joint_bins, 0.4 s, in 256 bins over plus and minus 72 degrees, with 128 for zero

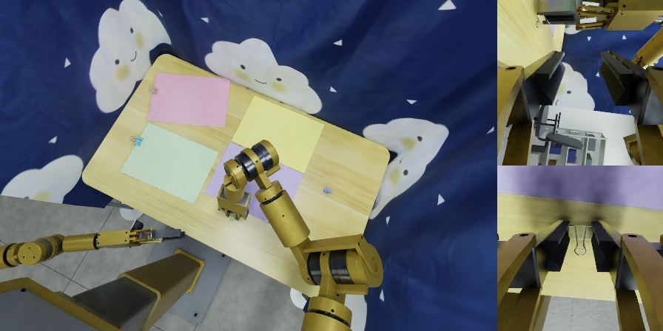R joints -27 76 35 -69 63 111 54, 353 -178 18, -18 -2 -98, 11 -99 0, 23. L joints -47 -97 140 -117 -42 6 -20, 227 -58 96, 50 -86 0, 13 8 99, 37. Camera 333 -240 893, 22 10 -97, 43 -90 1

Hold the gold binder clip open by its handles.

130 128 129 127 130 131 129 50 127 129 129 129 128 126 127 108
